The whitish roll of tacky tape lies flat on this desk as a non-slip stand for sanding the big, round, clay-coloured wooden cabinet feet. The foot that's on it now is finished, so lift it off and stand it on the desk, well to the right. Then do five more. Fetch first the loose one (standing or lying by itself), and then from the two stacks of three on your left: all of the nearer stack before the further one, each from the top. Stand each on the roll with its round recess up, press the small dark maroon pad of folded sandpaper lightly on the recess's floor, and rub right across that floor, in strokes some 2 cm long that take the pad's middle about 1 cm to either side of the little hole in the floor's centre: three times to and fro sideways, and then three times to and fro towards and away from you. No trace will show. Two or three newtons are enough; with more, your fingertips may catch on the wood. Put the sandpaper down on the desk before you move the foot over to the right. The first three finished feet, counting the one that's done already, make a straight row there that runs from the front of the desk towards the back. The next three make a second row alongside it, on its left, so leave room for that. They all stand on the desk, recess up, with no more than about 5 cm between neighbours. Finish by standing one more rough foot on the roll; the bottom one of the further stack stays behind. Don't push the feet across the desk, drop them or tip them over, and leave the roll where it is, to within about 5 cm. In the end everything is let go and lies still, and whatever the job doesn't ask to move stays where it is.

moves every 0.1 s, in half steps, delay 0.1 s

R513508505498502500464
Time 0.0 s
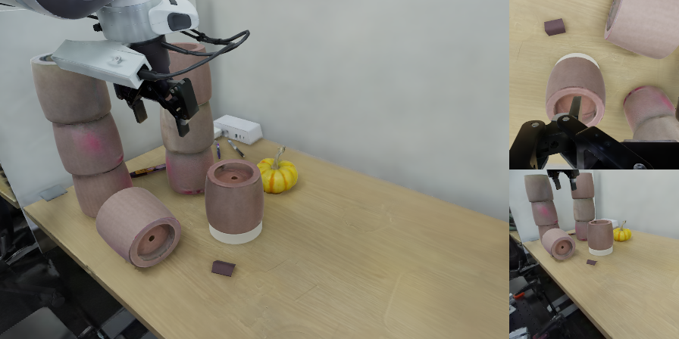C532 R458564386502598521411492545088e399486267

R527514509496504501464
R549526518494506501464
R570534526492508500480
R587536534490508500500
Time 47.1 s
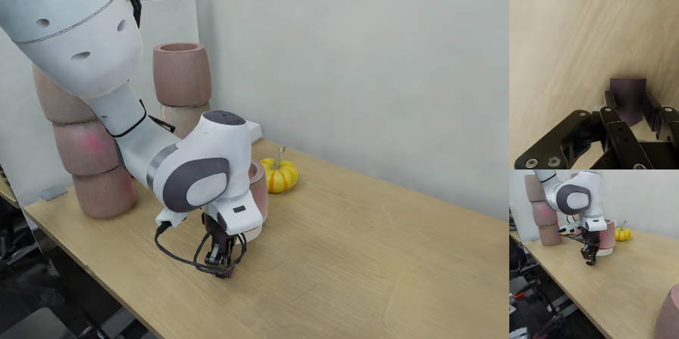C532 R482639373494600502527500596031e433488314

R496510497500500502469
R496510497
R496510497
R496510497
R496510497
R500500500
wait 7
R500482500500498500490
R500464500500494500490
R500436500500482498490
R502410500501468496490
R504388503503458495490
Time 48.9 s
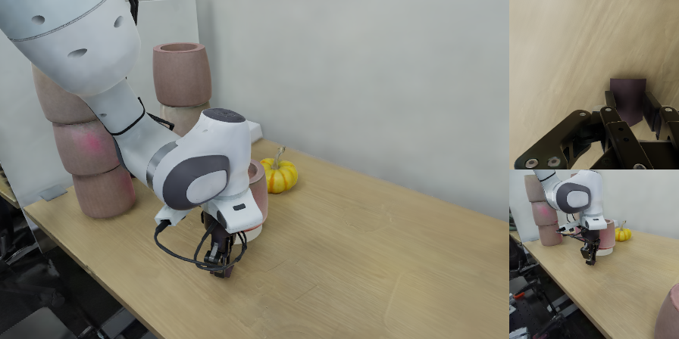C532 R481637373493600501524501597031e432488313

R504378503504454493490
R504376503505452493490
R502380500504452493490
R502384502504452493490
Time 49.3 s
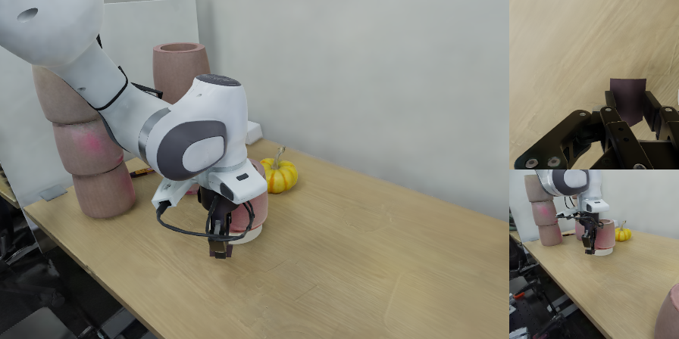C532 R482623373495600501504499600031e424484304

R503388505504452493490
R507390518503452495490
R511392529503450495490
R517398546503450495490
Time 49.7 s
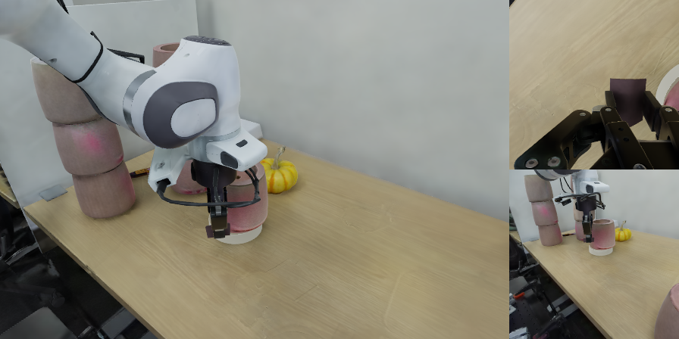C532 R481611373497600501485498599031e417482296

R520406561501450494490
R524420576501452494490
R526434585501452494490
R530450596501452494490
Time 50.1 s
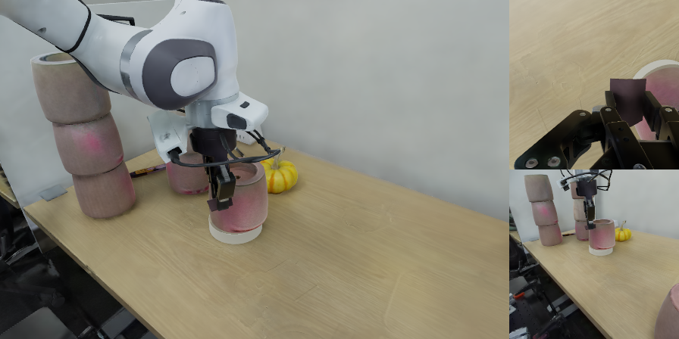C532 R482599379500600503463497593031e414482293

R533466602499450496490
R535480609499450496490
R537490613499450496490
R536500615499450496490
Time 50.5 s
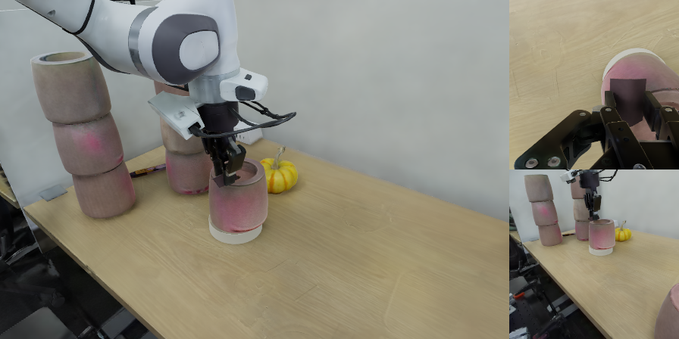C532 R484592390502600505443497582031e417482297

R533506609499454496490
R529506589499464496490
R527518571499470496490
R524524556501474496490
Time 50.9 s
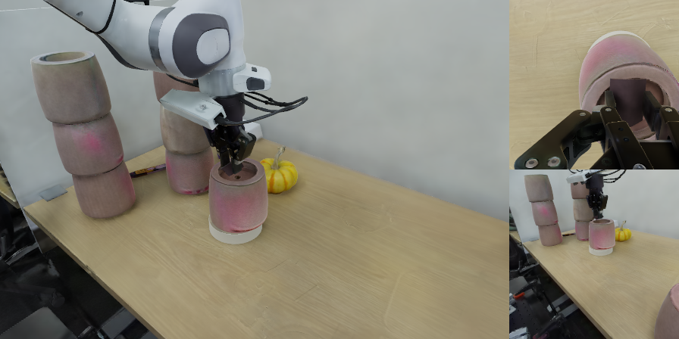C532 R486594403503600505427499568031e423484306

R521526547501478496490
R518518540501482496490
R516516534502488498490
R516512532502490498490
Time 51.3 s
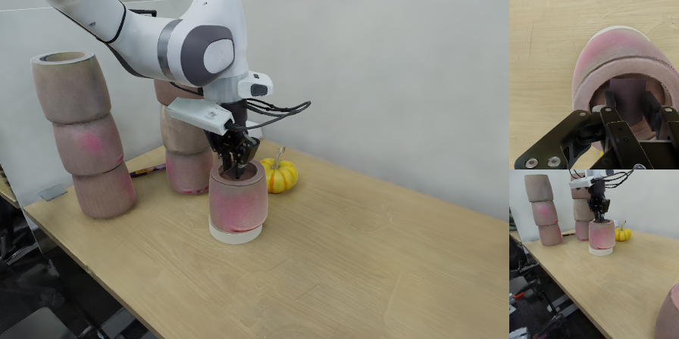C532 R487598406503600504422500563031e426486310

R515512529502492498490
R515516529503492496490
R515516529503492496490
R515522529503492496490
R515528529504492499490
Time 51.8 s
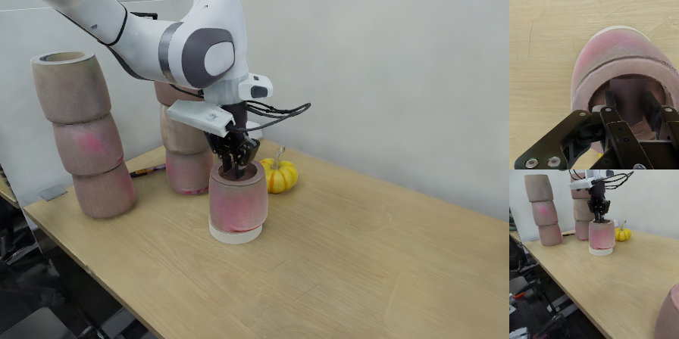C532 R487599406503600504421500562031e426486311

R515528529504494499490
R515528529504494499490
R515528529504494499490
R515528529504494499490
R515528529504494499490
R515528529504494499490
R515528529504494499490
R515528529504494499490
R515528529504494499490
R515520529504494499490
R515512529504494499490
R515504529504494499490
R515498529504494499490
R515498529504494499490
R515498529504494499490
R515504529502494498490
R515510529502494498490
R513510527502494498490
R512514523
